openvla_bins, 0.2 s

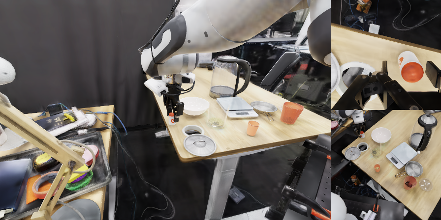R 33 32 717, 2 89 46, -45 -41 79, 61. Camera 411, -1 -88 -48

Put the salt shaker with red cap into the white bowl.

128 128 128 128 128 128 178
